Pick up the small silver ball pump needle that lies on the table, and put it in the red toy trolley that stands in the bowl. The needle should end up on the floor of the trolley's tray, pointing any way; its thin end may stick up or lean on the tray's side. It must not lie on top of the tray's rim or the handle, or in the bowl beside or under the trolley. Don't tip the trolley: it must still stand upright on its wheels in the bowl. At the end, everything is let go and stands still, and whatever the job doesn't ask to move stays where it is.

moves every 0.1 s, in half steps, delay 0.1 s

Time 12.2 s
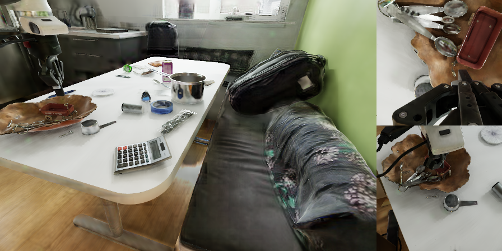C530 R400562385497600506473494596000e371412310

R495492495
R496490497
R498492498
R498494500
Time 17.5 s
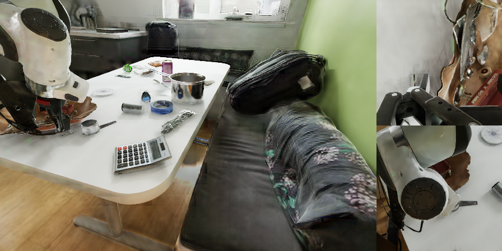C530 R392582377453582534434442547088e389423322

R509518497497502495500
R513518494497502495500
R520518489497502495500
R525518484497500495500
R530518479497500495500
R533518475
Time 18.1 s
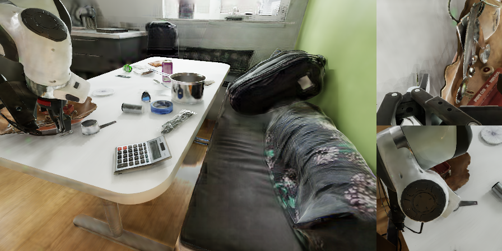C530 R394582376454582534433443548088e390423321

R533516473
R531516471
R529514473
R527514472
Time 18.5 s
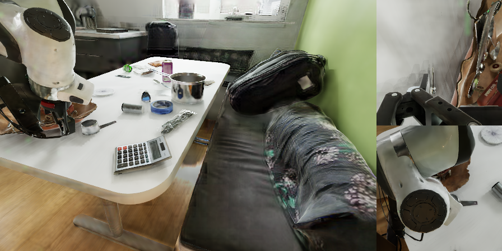C530 R399583373456583534433444549088e391423320

R525512474
R520512477
R518512481
R513512484
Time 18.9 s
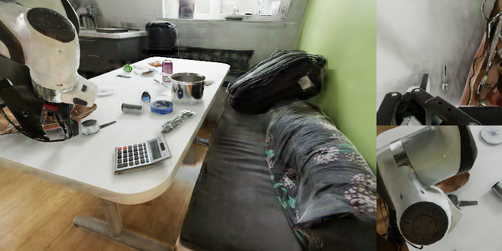C530 R402583371456583534433444549088e392423319

R511512486
R508512489
R504506490
R499500494
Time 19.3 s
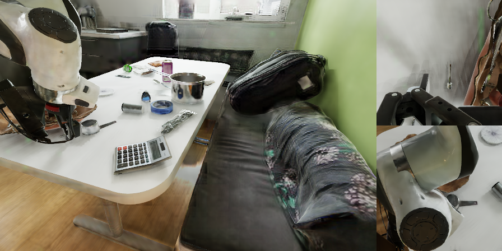C530 R403583369456583534433444549088e393423319

R499482494490498488500
R503464494481500479500
R520448491468502462500
R531432487460504448500
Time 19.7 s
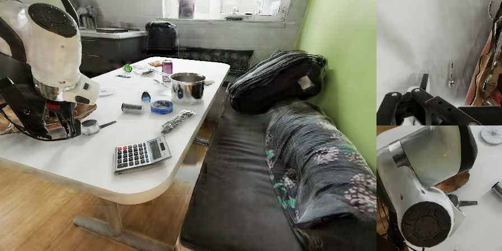C530 R405582369461587528429452551088e389421318

R543434485459504444500
R550440482461506445500
R550458480468506452500
R550476480473508459500
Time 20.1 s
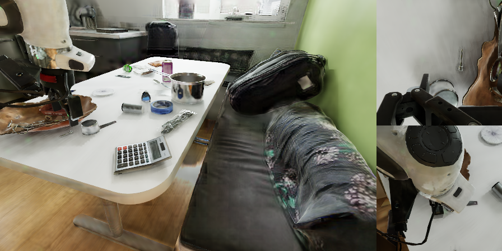C530 R412574368485599508419484557088e379415315

R537488484483508469500
R526494492490506478500
R513496498496506487500
R506498501499504492500
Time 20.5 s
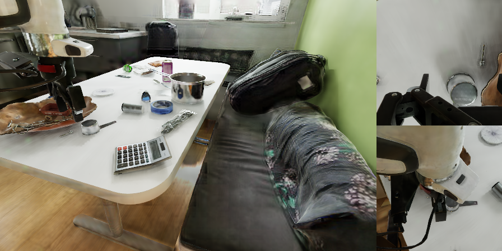C530 R417572365497600499419498559088e377414314

R501498504501504494500
R501498504501502494500
R499498506501502494500
R499498506
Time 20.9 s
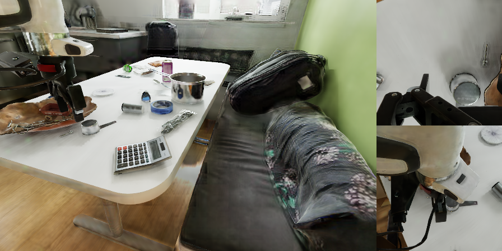C530 R418572365498600499420500559088e376414314

R497500504
hold
hold
hold
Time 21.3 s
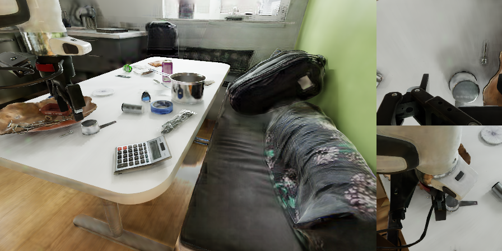C530 R417572366500600499420501560088e376414314

hold
hold
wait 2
R481494505508500512500
R464490510517500521500
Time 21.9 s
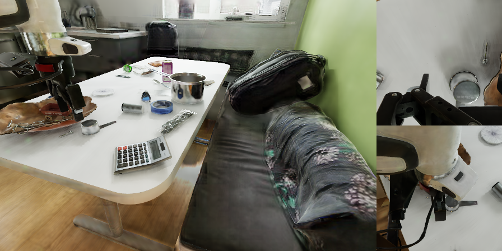C530 R417572366500600500420500561088e376414314

R436490519528498537500
R419490525536496549500
R409504533543494556500
R409516545547494559500
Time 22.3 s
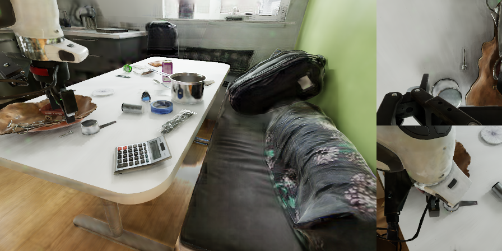C530 R407573367480597513424476560088e377414313

R426530554544494552500
R443548559539496545500
R460558556527496529500
R469560551517496517500
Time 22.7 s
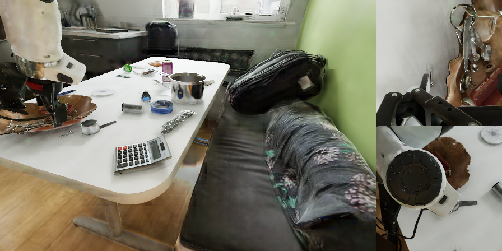C530 R397576371459586529431450553088e382417315

R476554547510498510500
R476544545509498508500
R483534540507500505500
R488528534508500503500
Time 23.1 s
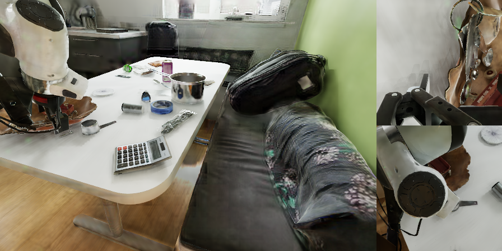C530 R393582374456584530433446551088e387421321

R493524529508500501500
R495520528506500501500
R498518524506500501500
R498516524
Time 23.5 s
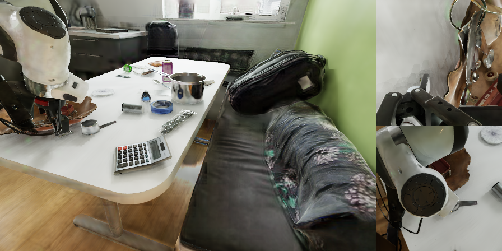C530 R392584375455584530433446551088e388423322

R498514522
R498512522
R498512522
R498512522
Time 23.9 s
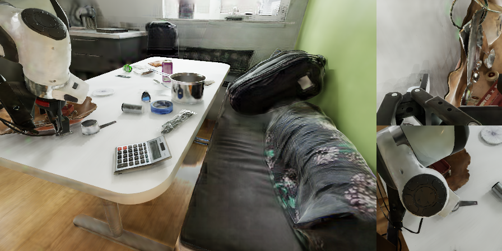C530 R392584376455584531433445550088e389423323

R499512516
R502510511
R503506505
R500500500
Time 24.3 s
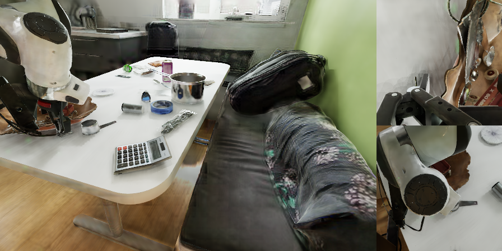C530 R392585378455583532433444549088e389424324

R500500500
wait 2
R503500496
R505500495
R507500493
R512500490
R517500487
R519500483
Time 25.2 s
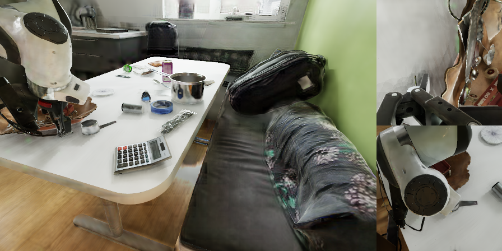C530 R392585378455583533433444549088e390424324

R520500481
R520500479
R522500475
R523502473
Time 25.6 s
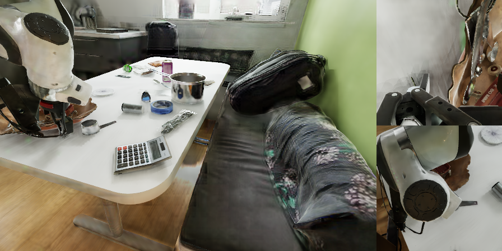C530 R394585377455583534434444550088e391424323

R525502472
R525500470
R526500468
R500500500500500500500
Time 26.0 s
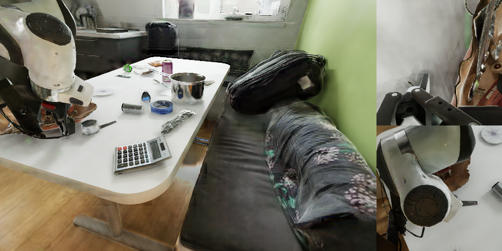C530 R396585376456583534434444550088e391424323

hold
R495500503
R494500501
R496500501
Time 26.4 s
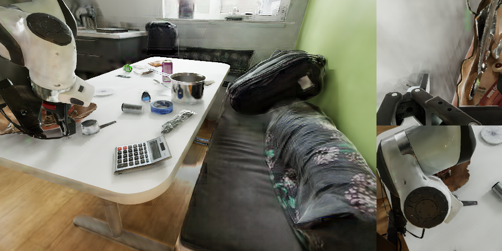C530 R397585376456583534434444550088e391424323

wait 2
R494494497
R493486493
R496472487495486493500
R499458480490472486500
R511444471483446471500
R520432469479430460500
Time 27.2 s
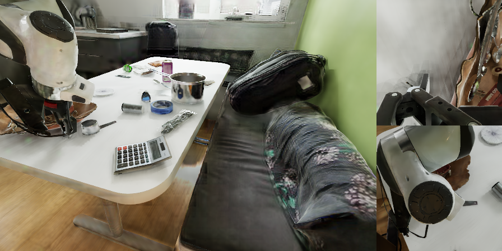C530 R397584375456586526425449542088e389423322

R528428466480420450500
R531430463485416447500
R536440457491418446500
R541452452497420447500
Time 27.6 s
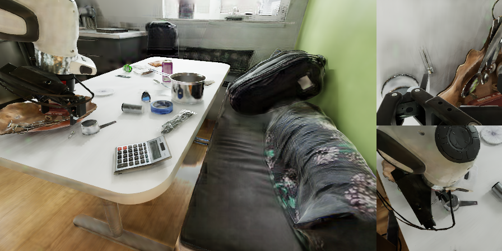C530 R402577373474597503404474505088e381418319

R538464454500430453500
R532474457503440462500
R521480463503458472500
R513482470503472482500
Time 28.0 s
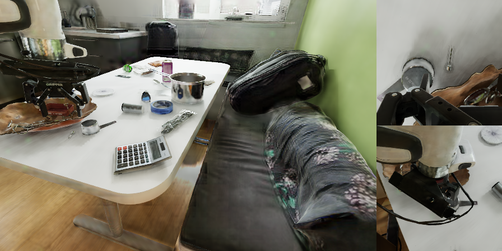C530 R408575370496600498404495471088e377416317

R504482474502486490500
R501480480501494494500
R499480482
R499480484
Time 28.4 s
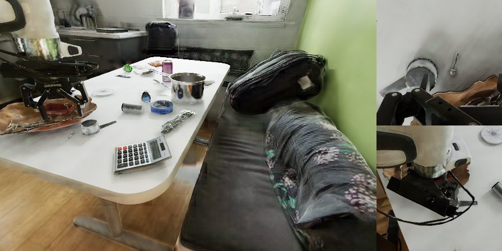C530 R409575369499600499406499466088e377415316

R499480482
R499482482
R497482483
R496486489
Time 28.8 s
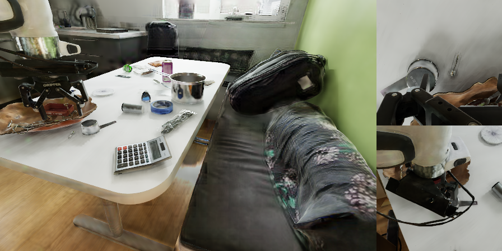C530 R410574367500600499406500465088e376415314

R495492495
R496498499
hold
R502504500
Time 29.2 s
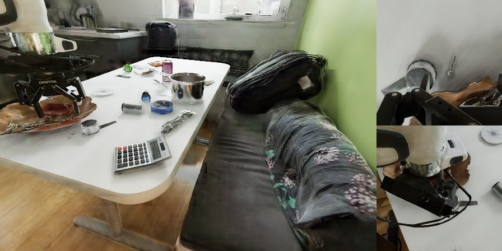C530 R409572367501600500406501465088e375413312

R502504500
R502504500
R502504500
R502504500
R502504502
R502504502
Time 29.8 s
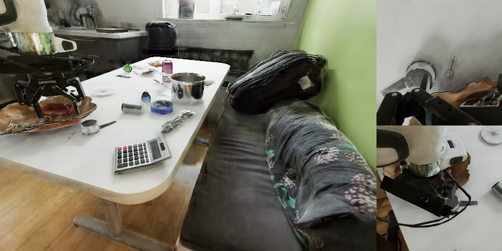C530 R409573366500600499406500466088e375413312

R504504503
R503504505
R506514503500500500460
R508524501500502500460
R508538499500504500460
